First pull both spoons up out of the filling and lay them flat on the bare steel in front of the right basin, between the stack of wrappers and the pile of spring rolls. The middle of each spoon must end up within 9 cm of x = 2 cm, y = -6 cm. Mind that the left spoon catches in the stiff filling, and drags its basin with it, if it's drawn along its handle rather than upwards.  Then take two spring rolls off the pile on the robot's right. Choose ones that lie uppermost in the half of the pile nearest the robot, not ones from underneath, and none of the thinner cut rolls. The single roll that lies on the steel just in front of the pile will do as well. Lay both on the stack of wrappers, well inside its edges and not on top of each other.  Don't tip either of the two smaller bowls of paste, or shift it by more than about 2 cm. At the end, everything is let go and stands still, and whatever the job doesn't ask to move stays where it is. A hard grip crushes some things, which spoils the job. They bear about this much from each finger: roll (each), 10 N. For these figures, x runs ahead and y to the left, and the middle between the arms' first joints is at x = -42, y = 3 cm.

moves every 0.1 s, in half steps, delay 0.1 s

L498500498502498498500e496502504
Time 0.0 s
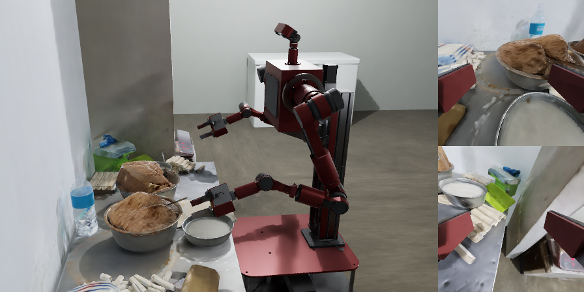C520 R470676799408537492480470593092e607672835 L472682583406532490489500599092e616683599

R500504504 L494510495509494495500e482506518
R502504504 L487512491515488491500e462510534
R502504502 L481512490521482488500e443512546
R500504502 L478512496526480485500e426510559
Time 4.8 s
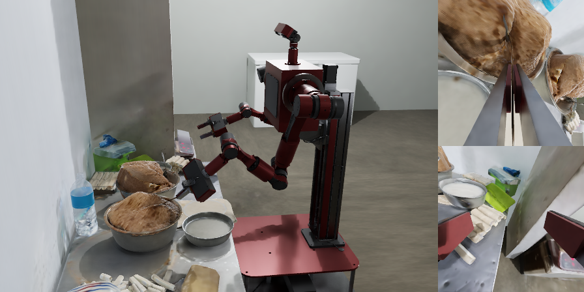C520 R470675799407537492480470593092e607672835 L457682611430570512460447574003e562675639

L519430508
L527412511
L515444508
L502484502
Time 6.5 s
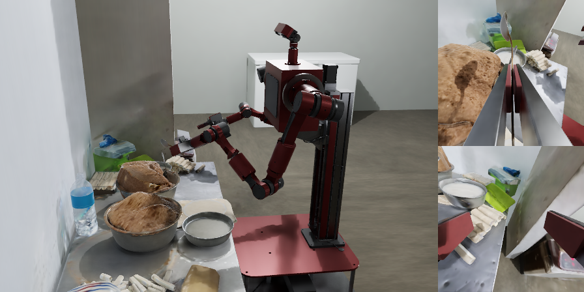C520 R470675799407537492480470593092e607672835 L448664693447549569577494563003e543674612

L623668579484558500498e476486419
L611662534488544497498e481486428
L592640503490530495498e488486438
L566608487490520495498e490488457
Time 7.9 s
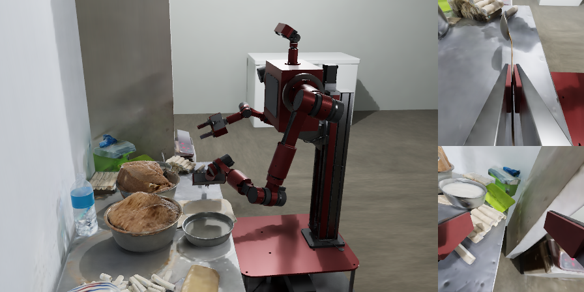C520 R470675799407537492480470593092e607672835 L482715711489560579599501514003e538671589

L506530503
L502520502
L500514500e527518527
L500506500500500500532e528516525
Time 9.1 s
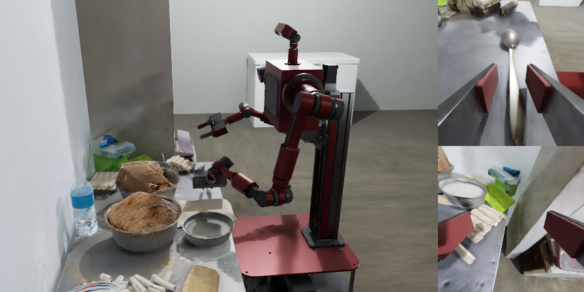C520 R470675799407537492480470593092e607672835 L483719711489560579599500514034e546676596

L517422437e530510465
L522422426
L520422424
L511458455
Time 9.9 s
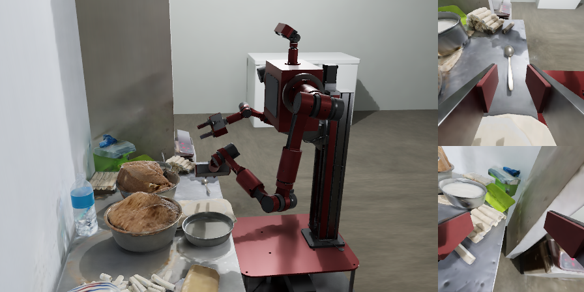C520 R470675799407537492480470593092e607672835 L487697696489560579599501514034e550676585

hold
L493500487502494498500e509502493
L477502449505478494500e538512478
L459506395507456493500e578520462
L450508340507438491500e614522445
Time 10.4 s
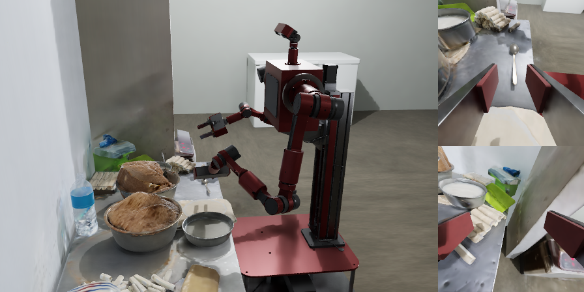C520 R470675799407537492480470593092e607672835 L483697688481559579597498525034e556677581

L455504292507426493500e638514434
L471494256504422496500e652502429
L493478236500422500500e656486430
L513454238497428506500e650470433
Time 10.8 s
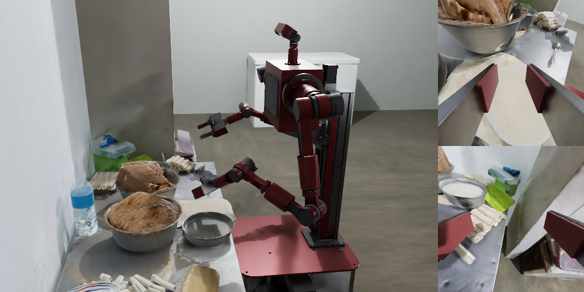C520 R470675799407537492480470593092e607672835 L475695642443556560569492572034e584679568

L530434266495438512500e635460438
L539426313493452513500e612456449
L536432367493468513500e582460462
L524456424495482510500e549474477
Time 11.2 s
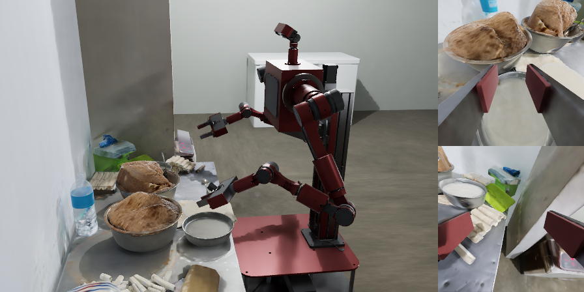C520 R470675799407537492480470593092e607672835 L480681597419551530533498594034e609673557

L511484473498494502500e517490492
L502498496
hold
hold
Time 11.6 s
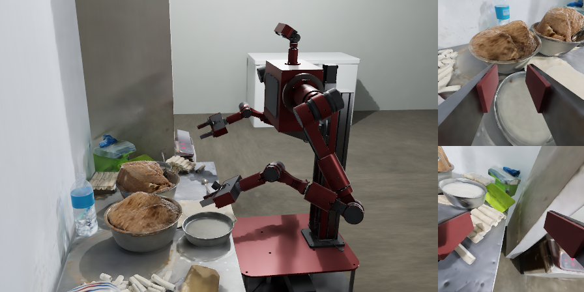C520 R470675799407537492480470593092e607672835 L482677591417550525529500596034e615670554

hold
R497502494e496502500
R488504477504494500500e482510498
R477508453508484499500e462518496
R467512432510478499500e443524492
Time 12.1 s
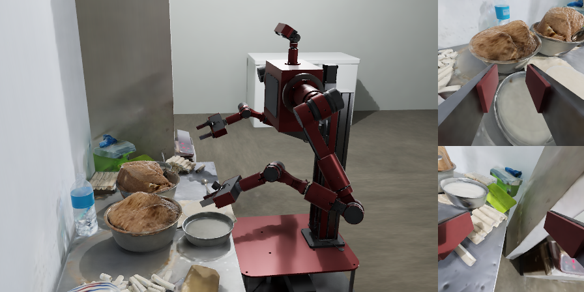C520 R469676797408537491479469593092e606673835 L482677591417550525529500596034e615670554

R459510411514472499500e425528490
R455510395520466500500e406530490
R450506382524460504500e390526491
R449504374529456507500e381520488
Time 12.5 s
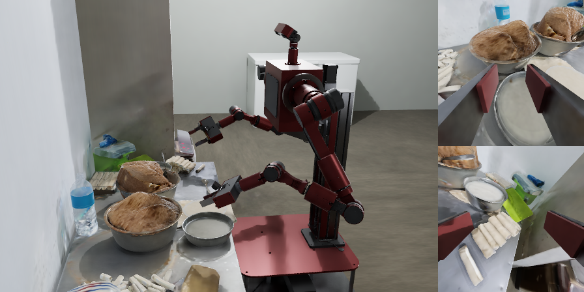C520 R459679776412540474457456579092e587679833 L482677591417550525529500596034e615670554

R451500370535452508500e369514486
R455498373539450510500e361504488
R456498383543450514500e360492490
R459498395547450517500e360480490
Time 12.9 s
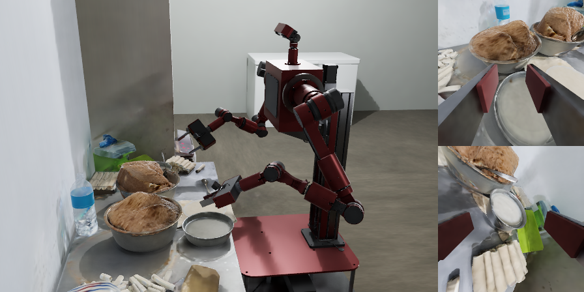C520 R450680749422545456438435543092e560680830 L482677591417550525528500596034e615670554

R459496409549452517500e362468490
R459496427549454517500e368460490
R457498445549458517500e380452492
R458496461545462517500e392448493
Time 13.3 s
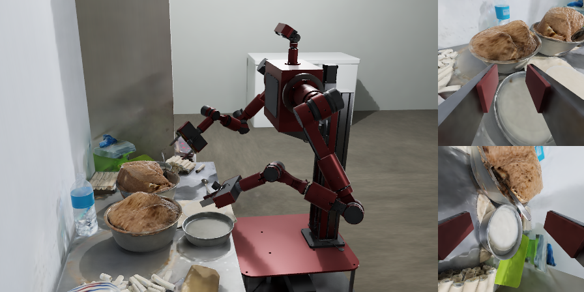C520 R442681731434554448440420493092e532674828 L482677591417550525528500596034e615670554

R460494474541466516500e406446496
R463494486537474514500e422450496
R466494497531480511500e438456496
R474494499523486508500e456466497
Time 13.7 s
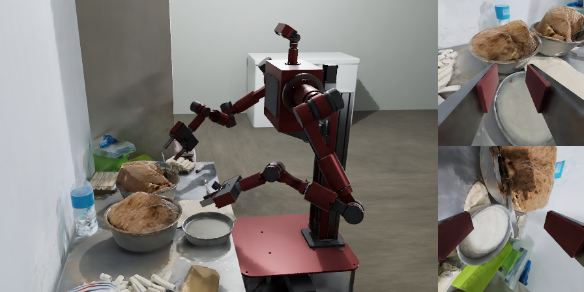C520 R435681726439561450453421460092e515665827 L482677591417550525528500596034e615670554

R486496501514492505500e474480499
R494498499e492492501
hold
hold
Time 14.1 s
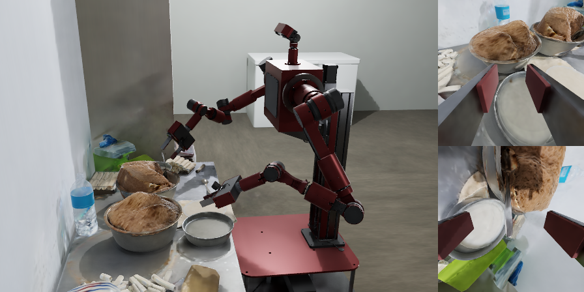C520 R432680726440564453460424448092e509660827 L482677591417550525528500596034e615670554

hold
hold
R492508495500498500460
R485516490500498500460
R483518486500498500465
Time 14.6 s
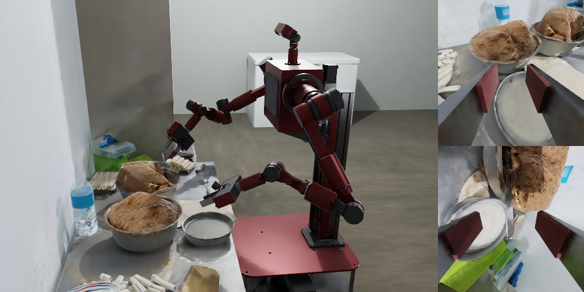C520 R431682726440565453460425448062e508660827 L482677591417550525528500596034e615670554

R483518486500498500478
R485518486500498500493
R483518486
R489512491
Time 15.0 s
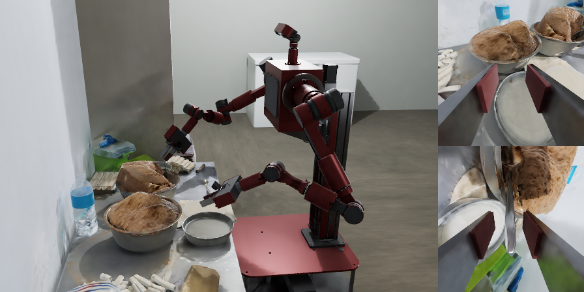C520 R427686723441565452461425447035e508660824 L482677591417550525528500596034e615670554

R493508493e506508484
R493508493e506510484
R496506496500500500465
R500500500502498500465
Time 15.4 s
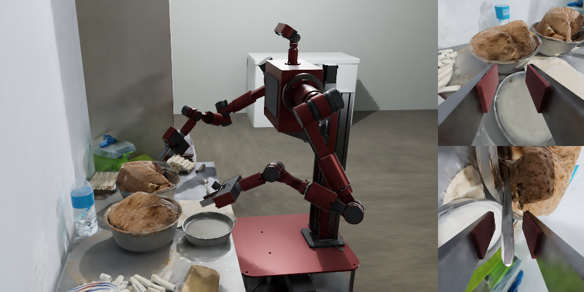C520 R425687721441564452461425447024e508661822 L482677591417550525528500596034e615670554

R500500500502500500488
R500500500500500500488
R500500500498500500488
R500488500
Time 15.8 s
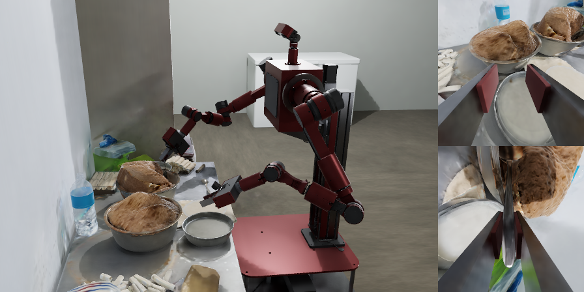C520 R425687721441565452462425446012e508661821 L482677591417550525528500596034e615670554

R500476500
R500456498
R500438500
R531424509
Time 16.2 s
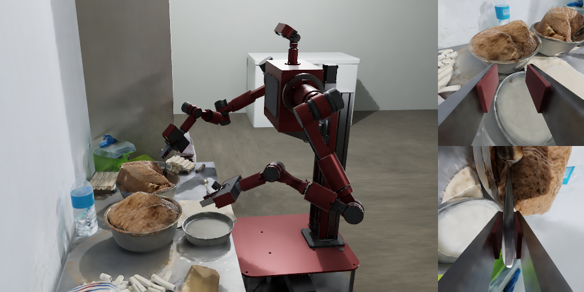C520 R426681721441565452461425446012e506659821 L482677591417550525528500596034e615670554

R563418517e502498504
R572418522e504502500
R572420520
R539454512
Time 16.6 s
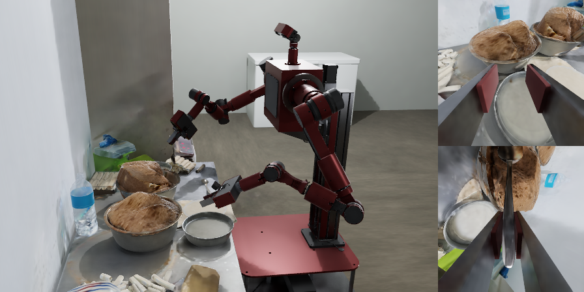C520 R438663724441565452461425447012e504658822 L482677591417550525528500596034e615670554

R508488503
hold
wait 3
R502514500499502492490e500500498
R510554501497506474490e506506497
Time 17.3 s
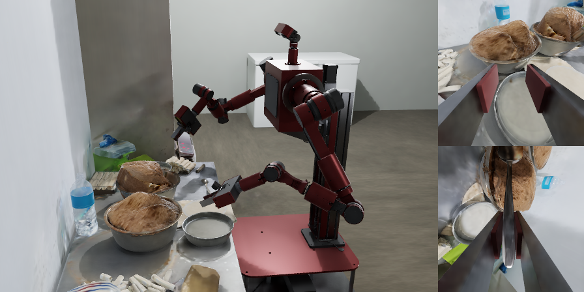C520 R441660725441565452461425447012e504657822 L482677591417550525528500596034e615670554

R522604502491512451490e514516497
R538640504489518432490e523522496
R555654508488524422490e527526495
R569650509486530418490e531528495
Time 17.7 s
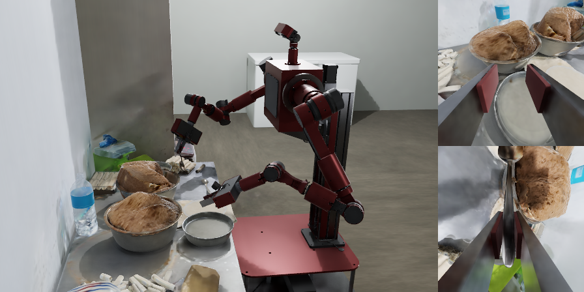C520 R447683726465580452429444458012e507660822 L482677591417550525528500596034e615670554

R573634510488532420490e529526495
R569612509489528429490e525522495
R555582508492524445490e521518496
R534546505495516467490e512510497
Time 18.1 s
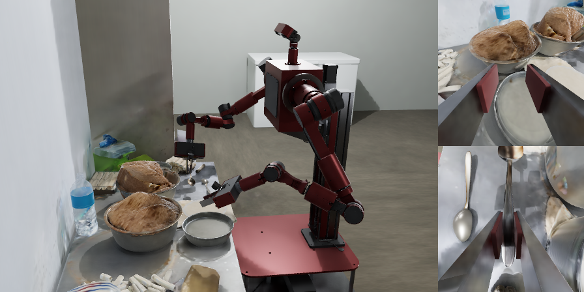C520 R461709728501585448403489480012e512665821 L482677591417550525528500596034e615670554

R514516501499506488490e504504498
R504504498
hold
hold
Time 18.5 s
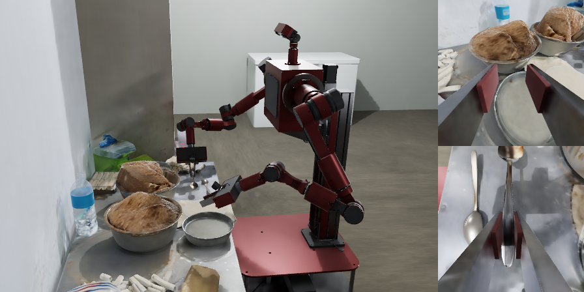C520 R464714729508584447401499485012e514666821 L482677591417550525528500596034e615670554

hold
R500512500
R500524500
R500528500
R500528500
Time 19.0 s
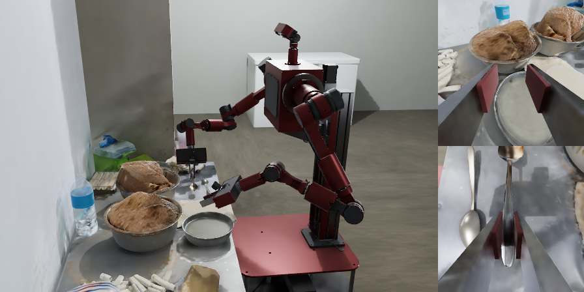C520 R464716729508584447401499485012e515667820 L482677591417550525528500596034e615670554

R500528500
R500520500
R500514500
R500508500500500500522
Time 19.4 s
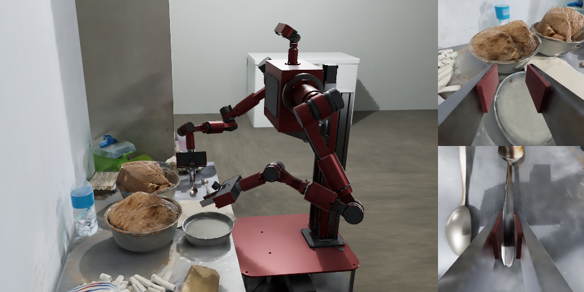C520 R464721729508584447401499485012e516668820 L482677591417550525528500596034e615670554

R500502500500500500522
R500500500500500500510
hold
hold
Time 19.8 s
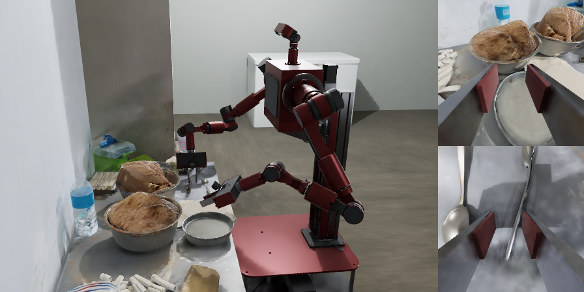C520 R464722729508584447401499485034e516668819 L482677591417550525528500596034e615670554

hold
R500476500
R500450500
R499430532500498500489
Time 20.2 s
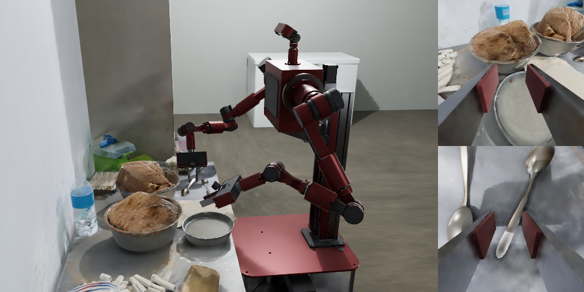C520 R465719728508585447401500485034e516667820 L482677591417550525528500596034e615670554

R495422566500498500489
R493454548
R497488514
hold
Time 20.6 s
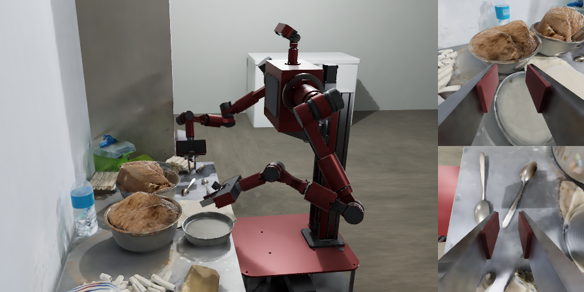C520 R463707737508585447401499484024e514664827 L482677591417550525528500596034e615670554

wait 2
R496502516502508500500e513506507
R490510559506526499500e540518524
R481516611510546499500e566526543
R479518647514558499500e581526555
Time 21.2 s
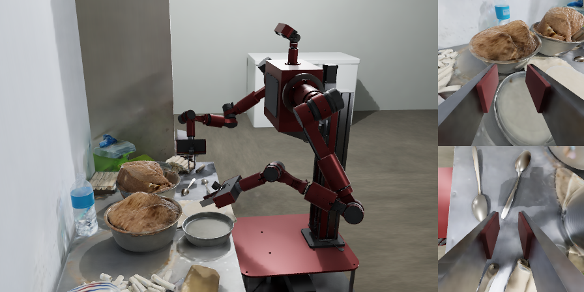C520 R461708745501586449400500498024e519666829 L482677591417550525528500596034e615670554

R485514649516554500500e573518550
R493510608512536499500e549510531
R498504542504514498500e519502512
R499500508
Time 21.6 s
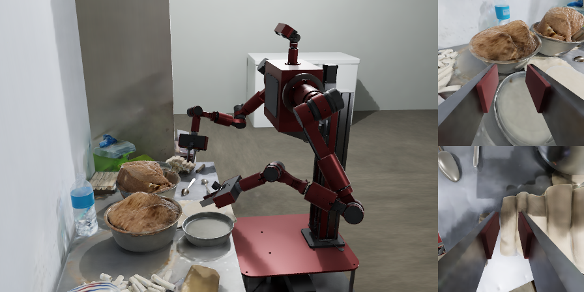C520 R458711770487590459404499530024e531670838 L482677591417550525528500596034e615670554

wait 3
R502502500
R504504498
R504506498
R502506500
R502504500
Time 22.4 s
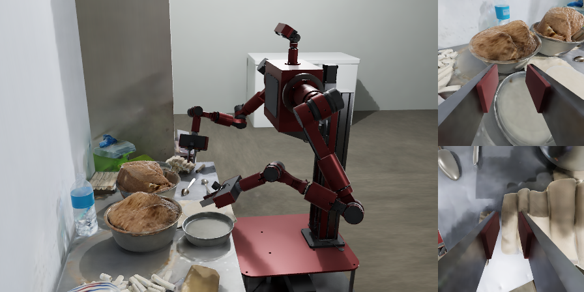C520 R459711770487590459405500530024e532670838 L482677591417550525528500596034e615670554

R504504498
R504506498
R502504500
R502504500
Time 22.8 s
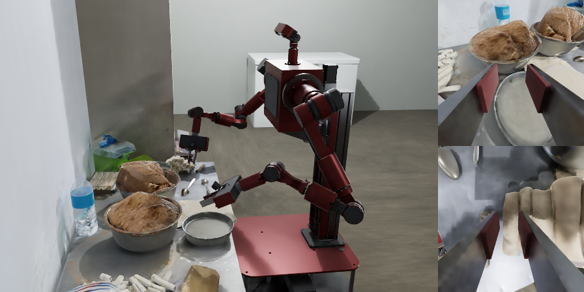C520 R459712770487590459405500530024e533670838 L482677591417550525528500596034e615670554

R504504498
R502504498
hold
hold
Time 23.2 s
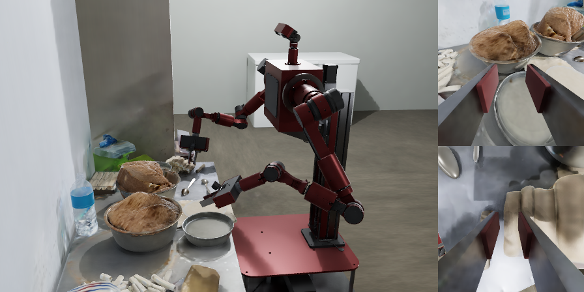C520 R460713770487590459405500530023e533670838 L482677591417550525528500596034e615670554

hold
R500502500
R500504502
R500504500
R500506500
R498504500
R498504500
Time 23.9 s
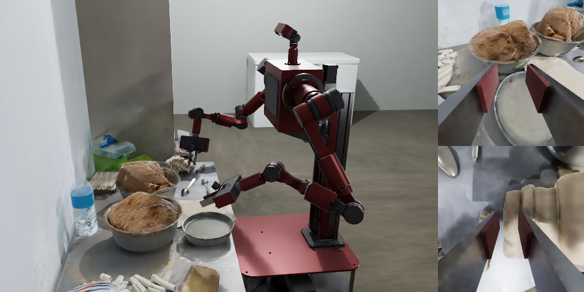C520 R460714770487590459405500530023e534671838 L482677591417550525528500596034e615670554

R498504502
R498504502
R496504502
R496504502
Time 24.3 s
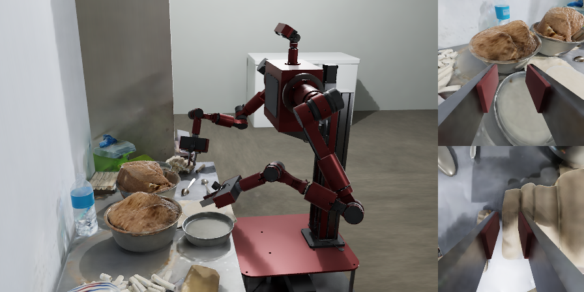C520 R459714770487590459405500530023e534671838 L482677591417550525528500596034e615670554

R496504502
R498504500
R500504500
R500506500
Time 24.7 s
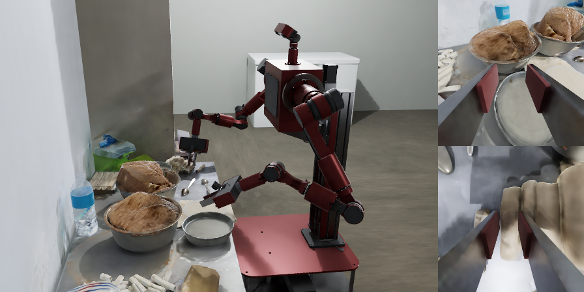C520 R459715771487590459405500530023e534671838 L482677591417550525528500596034e615670554

R500506500
R500506500
R500506500
R498506500
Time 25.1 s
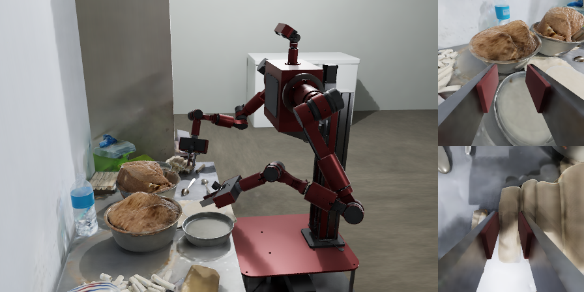C520 R459716770487590459405500530023e534671838 L482677591417550525528500596034e615670554

R500504500
R500504500
R500506500
R502506500
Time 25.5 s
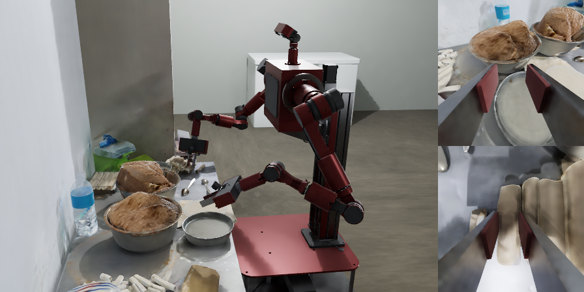C520 R458717770487590459405500530023e534671838 L482677591417550525528500596034e615670554

R502506500
R500506500
R500506500
hold
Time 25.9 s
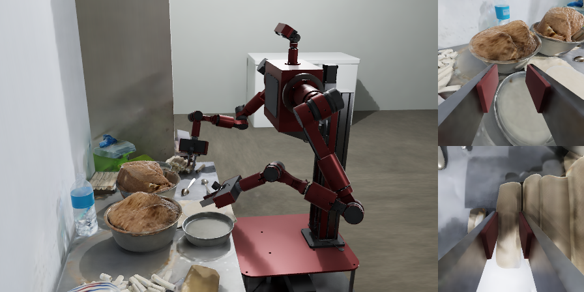C520 R459718770487590459405500530023e534671838 L482677591417550525528500596034e615670554

hold
hold
hold
R500500500500500500488
R500500500500500500488
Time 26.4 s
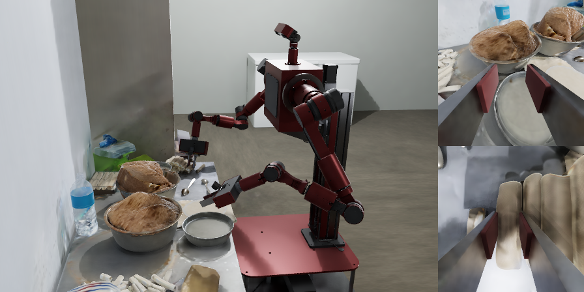C520 R459719770487590459405500530020e534671838 L482677591417550525528500596034e615670554

R500500500500500500495
hold
hold
hold
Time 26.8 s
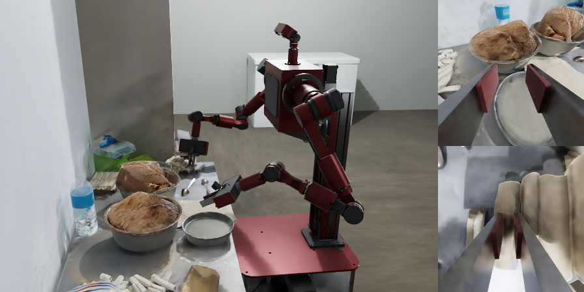C520 R459719770487590459405500530012e534671838 L482677591417550525528500596034e615670554

R502490500
R504482498
R502464498
R500448500
R509432471
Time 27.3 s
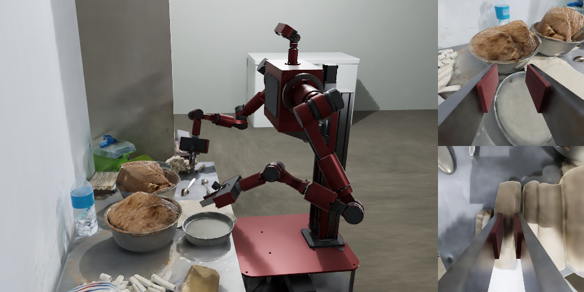C520 R460714770487590459405500530012e533671837 L482677591417550525528500596034e615670554

R518422440
R512454457
R501488488
hold
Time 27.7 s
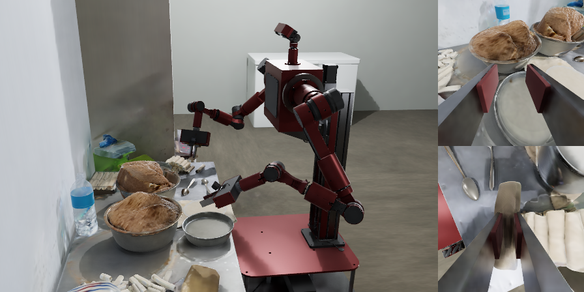C520 R461702762486590458405500530012e528670834 L482677591417550525528500596034e615670554

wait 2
R500502482e495502489
R497510431494500495500e478504462
R498520365491500491500e459506425
R504524307489500489500e443502390
